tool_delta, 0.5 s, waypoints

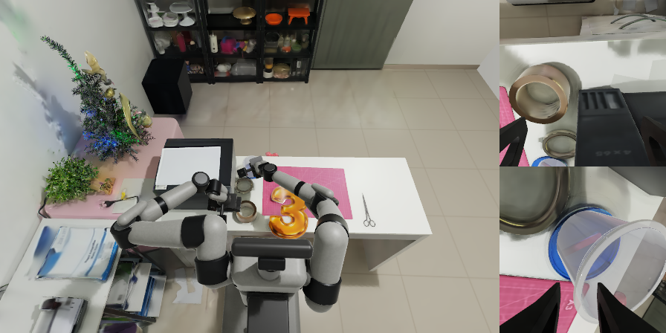R 7 1141 751, -18 90 41, -34 -45 83, 28. L -126 1050 485, 1 100 1, -100 0 7, 90. Camera 1232, -2 83 56, 100 2 0

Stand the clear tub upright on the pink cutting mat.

R502501499499500500474 L500500500500500500499
